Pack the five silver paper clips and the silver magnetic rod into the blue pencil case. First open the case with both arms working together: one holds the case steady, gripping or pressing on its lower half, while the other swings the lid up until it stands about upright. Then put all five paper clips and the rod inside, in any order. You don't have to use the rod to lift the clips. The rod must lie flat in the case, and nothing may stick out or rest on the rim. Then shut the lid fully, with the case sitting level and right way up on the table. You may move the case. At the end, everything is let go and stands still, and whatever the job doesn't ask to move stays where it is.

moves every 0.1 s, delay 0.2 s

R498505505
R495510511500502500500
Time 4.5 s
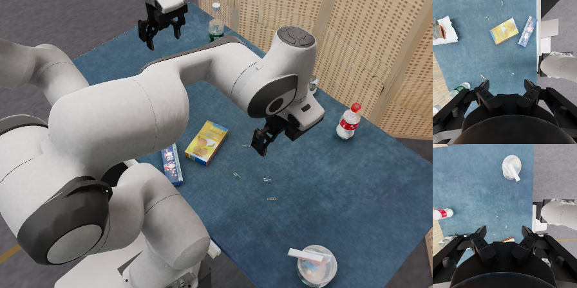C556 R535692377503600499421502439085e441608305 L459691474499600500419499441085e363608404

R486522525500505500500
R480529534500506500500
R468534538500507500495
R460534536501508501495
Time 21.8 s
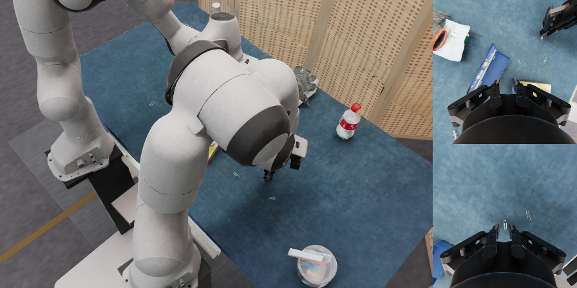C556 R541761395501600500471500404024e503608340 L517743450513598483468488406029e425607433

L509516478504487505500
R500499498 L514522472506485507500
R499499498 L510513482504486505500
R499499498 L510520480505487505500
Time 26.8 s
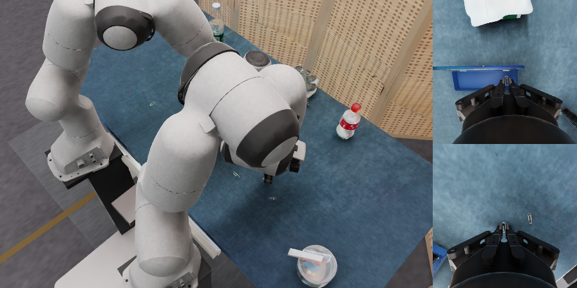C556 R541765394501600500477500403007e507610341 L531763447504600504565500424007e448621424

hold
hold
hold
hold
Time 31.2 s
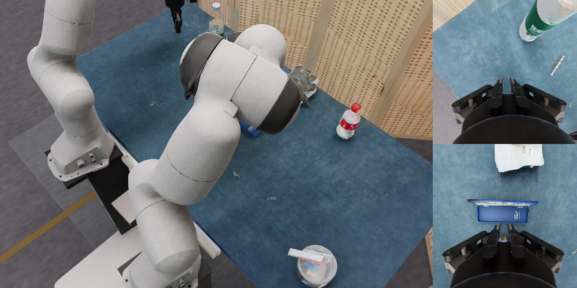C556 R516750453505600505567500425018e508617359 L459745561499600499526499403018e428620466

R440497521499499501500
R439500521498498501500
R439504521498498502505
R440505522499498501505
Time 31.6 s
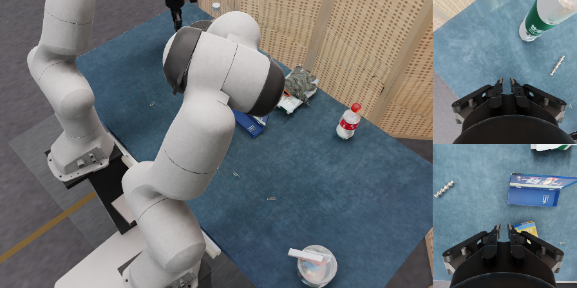C556 R489747461504600504569500427018e501617366 L459745561499600499526499403018e428620466

R441508522499498501500e484515530
R441510522499498501500e481518532
R442514522498498501500
R445518521
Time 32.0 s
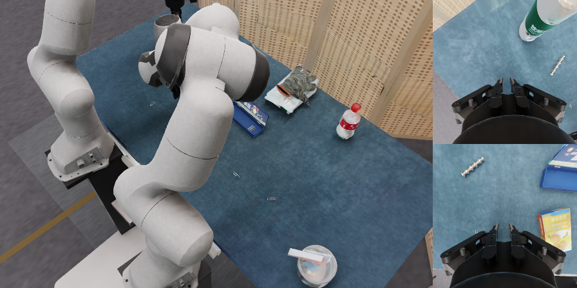C556 R459750471502600503572501430023e495624379 L459745561499600499526499403018e428620466

R459523518499499500500
R469524513499498500500
R486519508
R495515505
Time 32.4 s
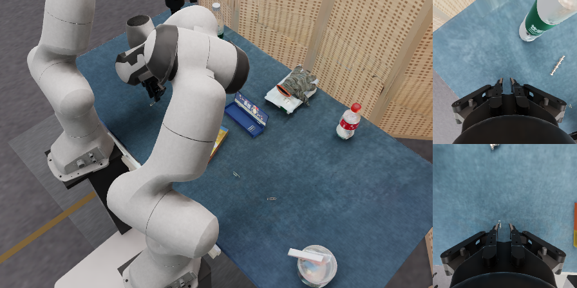C556 R440759478501600501573500432023e489633390 L459745561499600499526499403018e428620466

R501507502
R500502501
hold
hold
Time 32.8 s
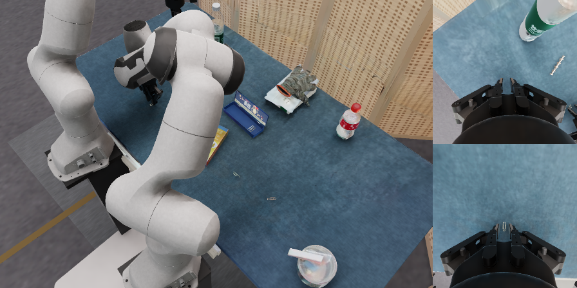C556 R439763479501600500574499432023e488637393 L459745561499600499526499403018e428620466

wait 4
R499503499
R499505497
R499506498500500501494
R500504499501500501494
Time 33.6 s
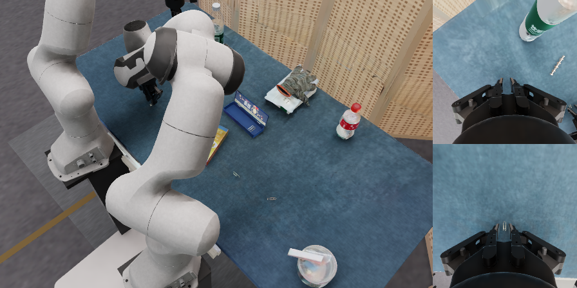C556 R438763479501600500573499432023e488637393 L459745561499600499526499403018e428620466

R501503500501500500493
R501503500
R500502500
hold
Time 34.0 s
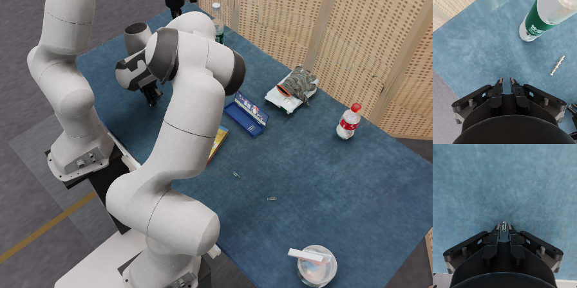C556 R438765478500600500573500432016e488638394 L459745561499600499526499403018e428620466

R500502501
R500502501
R500502501
R500503501
R500503500500500500485
R501503500500500500485
R501503500500500500488
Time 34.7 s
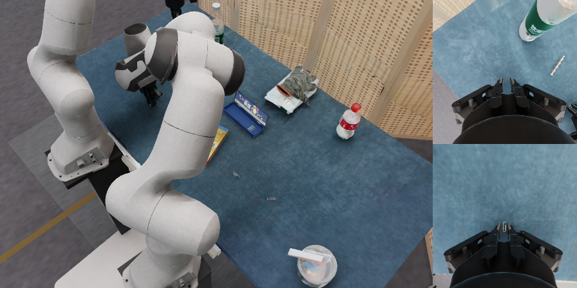C556 R438765478500600501573500432012e488638394 L459745561499600499526499403018e428620466

R501503499500500500494
R501503499500500500493
R501503499499500500493
R501503499
R501503499
R501503499
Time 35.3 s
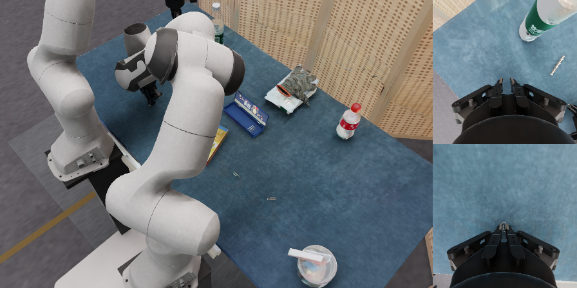C556 R438765478500600501573500432007e488638394 L459745561499600499526499403018e428620466

R501503499
R501496498
R502489498
R516476494500500500493
R529466490500501499493
R546468483500502499493
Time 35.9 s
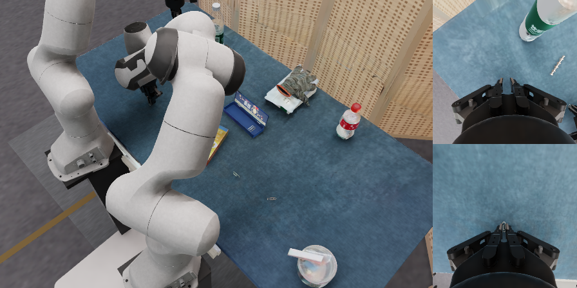C556 R440761479501600501573500432007e489635391 L459745561499600499526499403018e428620466

R552474480500502500493
R557481478
R558483479501501500493
R556487479501502500493
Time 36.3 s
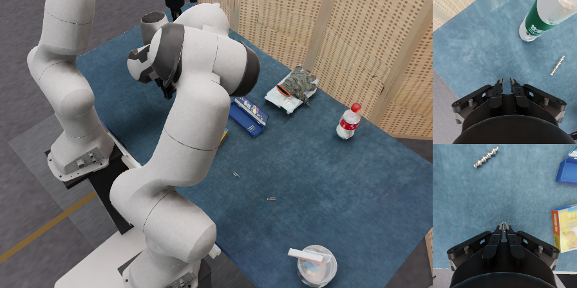C556 R459751473502600501571499430007e494625381 L459745561499600499526499403018e428620466

R555489479501502500493
R557493479501502500493
R559495480e502487477
R557499479500501500493e502491482
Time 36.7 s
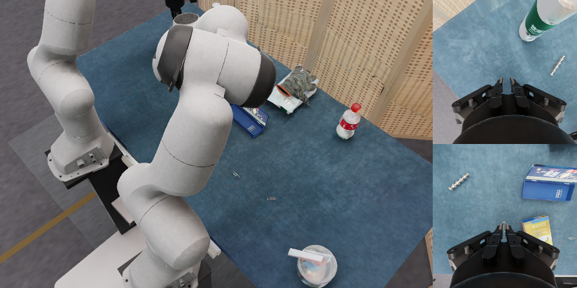C556 R488745464504600503568500427007e499617367 L459745561499600499526499403018e428620466

R557501480501502499493
R557508481
R557515480501502500493
R547524484
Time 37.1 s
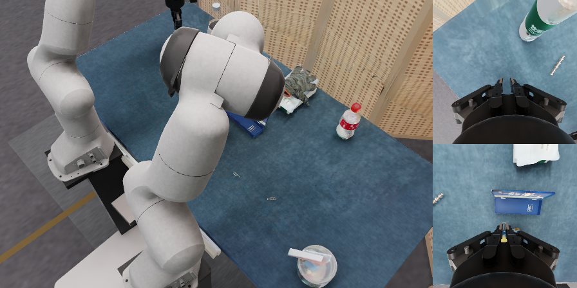C556 R510745457505600504567500426007e502615361 L459745561499600499526499403018e428620466

R537529489501501499493
R519529495
R509526498
R501517501
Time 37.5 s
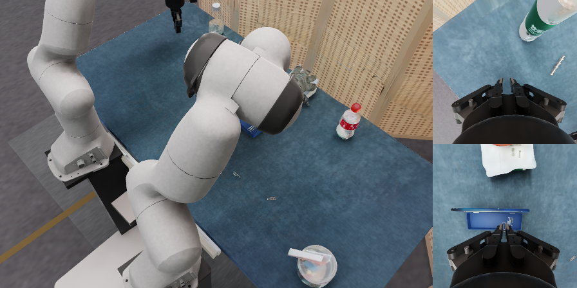C556 R528756450505600505565500424007e510619360 L459745561499600499526499403018e428620466

R501512501
R501506500500501500514
R501504500500501500511
R500501501500500500511
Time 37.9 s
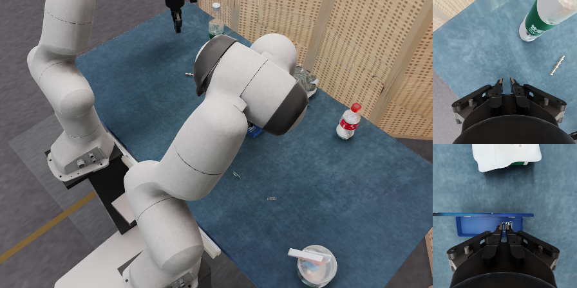C556 R530763450505600505564500423007e514623363 L459745561499600499526499403018e428620466

hold
hold
hold
hold
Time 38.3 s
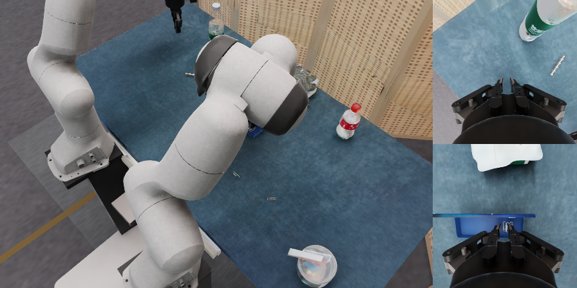C556 R530763450505600505564500424018e514623363 L459745561499600499526499403018e428619465

R501493499 L501493498500502500500
R500487499 L501487497500503500500
R502473488500504500500 L507480481500506500500
R502465477500508501500 L511478466500509500500
R507469456500511502500 L518488448500511500507
R508479444499513502500 L519499444501512500507
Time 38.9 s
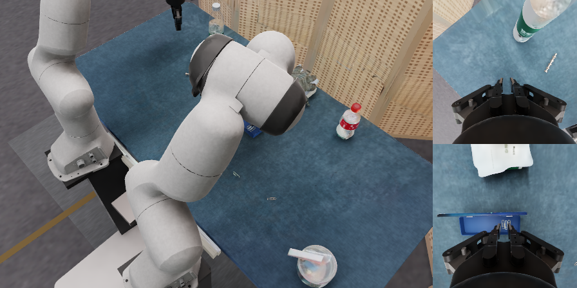C556 R531754446506600505559500419018e509617358 L462737554499600498516499401018e425615460

R509490437500513502500 L519515444501512500507
R509493439500513502500 L520521445501512500500
R508498439500513502505 L516530453501512500500
R510501440500513502505 L514536460501512499500
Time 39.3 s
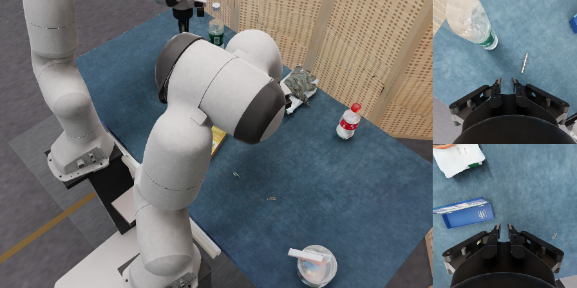C556 R535748425504600503544501410018e498608347 L470740533498600499500499400026e421609451

R509506440500513501506 L508538475500509499500
R510509440500513501500 L506536487500507500500
R510515444500512501500 L504524498500505500500
R510519447500512501500 L502515501500503499500
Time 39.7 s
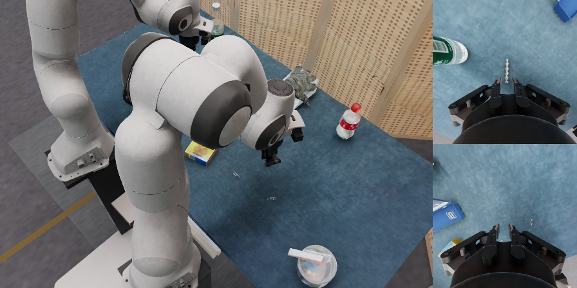C556 R539750399502600501524501403024e487603342 L474754517498600500484499401027e425610450

R508523461500510501500 L501505502
R505525473500508500500 L500502501
R503520489500505500500
R502514495500503500500
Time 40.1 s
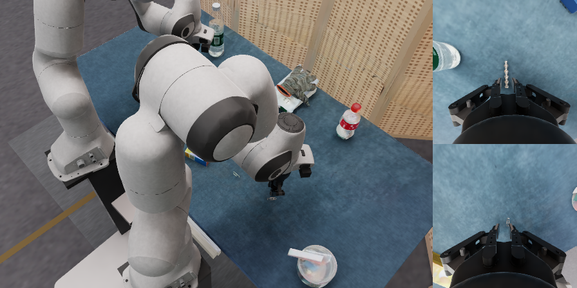C556 R543759378501600501505501400024e492604338 L475759517498600500480499402027e429613453

R501504502
hold
hold
hold
